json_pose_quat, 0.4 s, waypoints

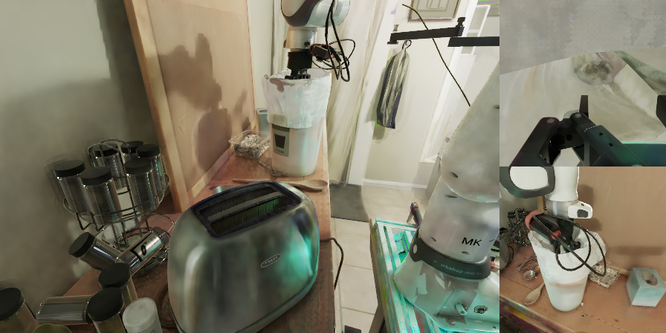R 375 -342 231, 0 2 -100, 28 96 2, 68. Camera 261 494 407, 29 -86 -43, -95 -31 -2
{"arm": {"position": [0.375, -0.342, 0.231], "rotation": [0.001, -0.143, -0.990, -0.010], "gripper": 0.068}}

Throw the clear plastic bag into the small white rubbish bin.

{"arm": {"position": [0.376, -0.348, 0.230], "rotation": [0.001, -0.130, -0.991, 0.000], "gripper": 0.070}}
